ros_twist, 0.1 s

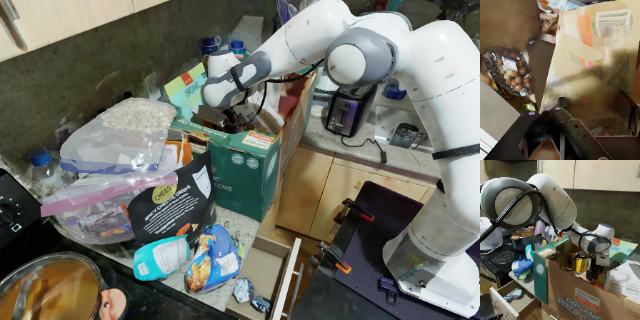R 699 -84 83, -3 3 -100, 100 -3 -3, 54. Camera 184 535 727, 43 -60 -68, -81 -58 0

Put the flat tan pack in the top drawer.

twist: {linear: {x: -0.002, y: 0.002, z: 0.007}, angular: {x: 0.01, y: -0.02, z: 0.02}}
gripper: {position: 0.014}
